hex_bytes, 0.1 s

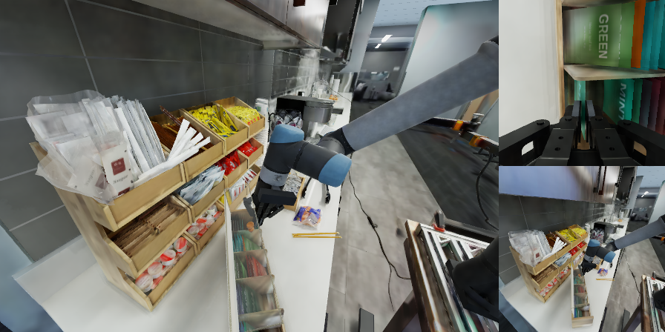R 36 423 428, -21 98 -3, -97 -22 -13, 4. Camera 504, 1 47 88, 100 -2 0

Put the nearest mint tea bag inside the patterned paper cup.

7F67DA7927317F57FCFE9
